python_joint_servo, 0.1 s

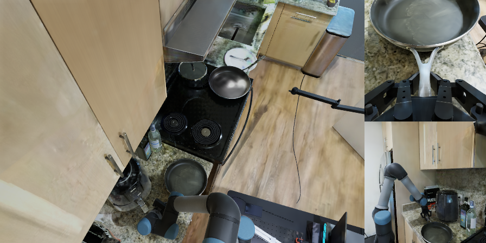R joints -163 -71 125 -132 -128 110, 410 105 55, 1 -63 -78, -100 -1 -1, 15. Camera 152 326 1603, 29 -42 -86, -82 -57 0
arm.servo_j([-2.852, -1.246, 2.188, -2.301, -2.228, 1.923])
arm.gripper.move(0.015)

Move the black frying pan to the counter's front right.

arm.servo_j([-2.850, -1.230, 2.190, -2.311, -2.231, 1.923])
arm.gripper.move(0.000)
